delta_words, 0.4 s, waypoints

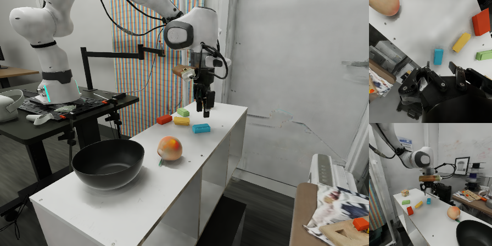R 70 261 722, 1 100 0, -31 1 95, 65. Camera 339, 0 39 92, 100 -1 0

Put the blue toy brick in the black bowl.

R left 2 down 61 away 3 cw 3 tipleft 1 open 1
